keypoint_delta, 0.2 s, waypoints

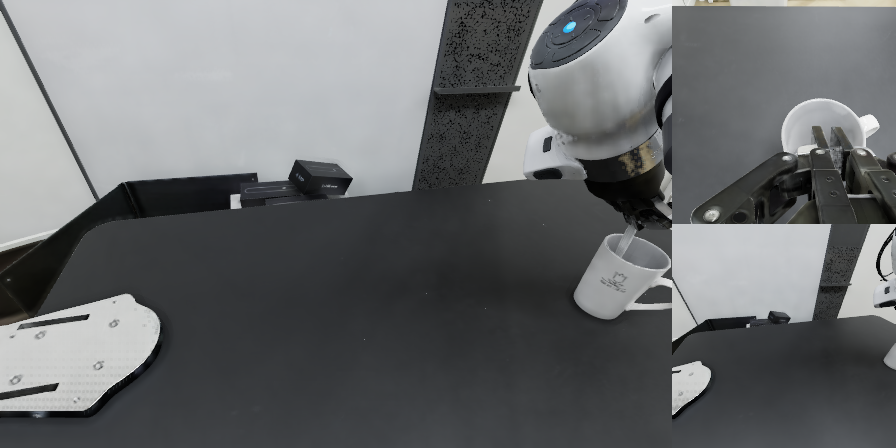R 437 273 377, 70 69 19, 24 2 -97, 10. Camera 463, 1 61 79, 100 -2 0

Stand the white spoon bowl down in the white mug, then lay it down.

R502407504501502488496501507
